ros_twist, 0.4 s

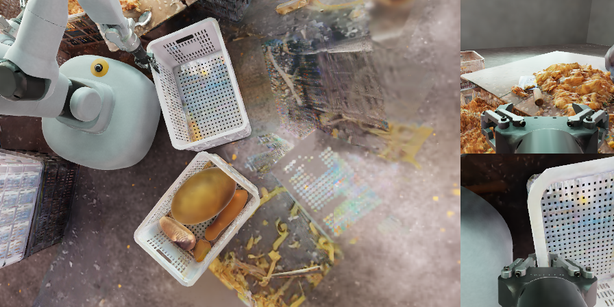R 233 -293 262, -26 -21 -94, 37 -92 10, 20. L 416 201 438, 95 -15 -28, -15 -99 0, 102. Camera -41 -905 1438, -1 14 -99, 26 -96 -14

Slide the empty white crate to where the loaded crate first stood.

right_twist: {linear: {x: 0.044, y: -0.034, z: 0.024}, angular: {x: -0.08, y: -0.06, z: 0.04}}
right_gripper: {position: 0.000}
left_twist: {linear: {x: 0.000, y: 0.000, z: 0.000}, angular: {x: 0.00, y: 0.00, z: 0.00}}
left_gripper: {position: 0.102}
